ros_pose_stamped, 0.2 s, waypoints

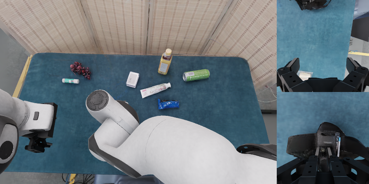R 398 109 108, 2 0 -100, -100 -9 -2, 12. L 332 295 315, -2 0 -100, -100 1 2, 85. Camera 228 -5 880, 38 -2 -92, -6 -100 0
right_pose: {position: {x: 0.3981, y: 0.1093, z: 0.1081}, orientation: {x: -0.737, y: 0.676, z: -0.005, w: 0.008}}
right_gripper: {position: 0.0116}
left_pose: {position: {x: 0.3324, y: 0.2954, z: 0.3146}, orientation: {x: 0.704, y: -0.710, z: -0.007, w: 0.008}}
left_gripper: {position: 0.0850}

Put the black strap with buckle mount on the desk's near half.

right_pose: {position: {x: 0.3951, y: 0.1370, z: 0.0879}, orientation: {x: -0.735, y: 0.678, z: 0.002, w: 0.001}}
right_gripper: {position: 0.0001}
left_pose: {position: {x: 0.3324, y: 0.2957, z: 0.3143}, orientation: {x: 0.704, y: -0.710, z: -0.008, w: 0.009}}
